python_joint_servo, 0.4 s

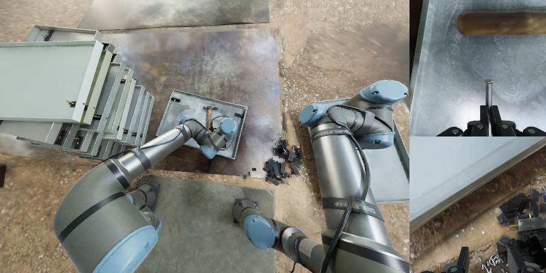R joints -100 -103 -96 -73 76 100, 511 -625 212, -10 -24 -96, -94 35 0, 45. L joints -125 -119 -97 -53 88 -129, 431 -143 63, 0 0 -100, 100 7 0, 6. Camera 281 -87 836, 20 9 -98, 12 -99 -6
right.servo_j([-1.751, -1.793, -1.669, -1.280, 1.334, 1.747])
right.gripper.move(0.045)
left.servo_j([-2.184, -2.085, -1.691, -0.933, 1.544, -2.260])
left.gripper.move(0.006)

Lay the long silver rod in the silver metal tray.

right.gripper.move(0.044)
left.servo_j([-2.179, -2.147, -1.724, -0.843, 1.543, -2.254])
left.gripper.move(0.000)
